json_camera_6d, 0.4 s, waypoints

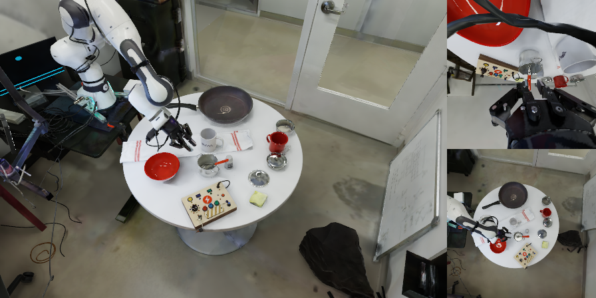R -139 -11 1212, 66 66 36, 41 -72 56, 28. Camera 1061, 0 -65 -76
{"arm": {"position": [-0.139, -0.011, 1.212], "rotation": [-0.629, 0.223, 0.745, 0.413, -0.717, 0.562], "gripper": 0.028}}

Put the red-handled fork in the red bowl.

{"arm": {"position": [-0.108, 0.004, 1.216], "rotation": [-0.627, 0.258, 0.735, 0.409, -0.695, 0.592], "gripper": 0.029}}
